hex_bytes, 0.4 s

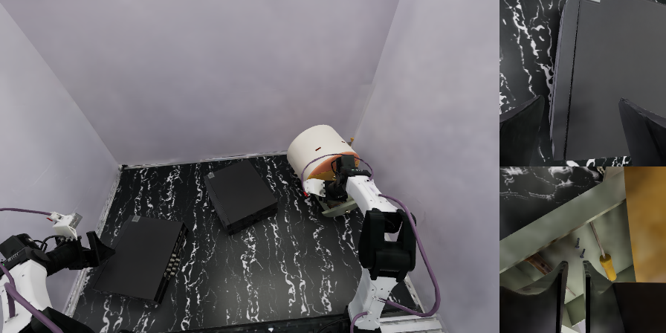R 305 793 521, -17 91 37, 2 -37 93, 15. L -495 721 283, 24 65 72, 96 -28 -7, 83. Camera 873, -2 76 65, 100 3 0

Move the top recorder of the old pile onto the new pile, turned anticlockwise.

8068107F47F17FB807D518038087FB8128047FC0EC
